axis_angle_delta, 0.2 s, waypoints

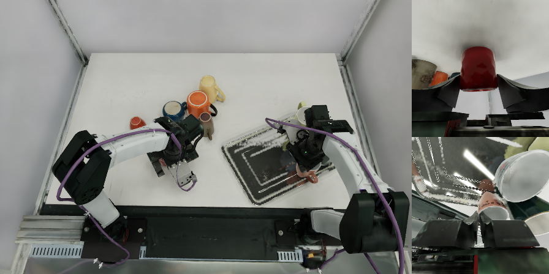R 192 -295 84, 17 12 -98, 61 -79 0, 6. L 264 154 60, 19 17 -97, -53 85 4, 91. Camera -182 -6 940, 49 3 -87, 2 -100 -2

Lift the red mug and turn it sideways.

right position: 0.7 0.2 -0.6; rotation: 0.26 -0.71 0.65 1.1; gripper: 0.0
left position: 0.5 -0.3 -1.0; rotation: -0.72 -0.60 -0.35 1.3; gripper: 9.1
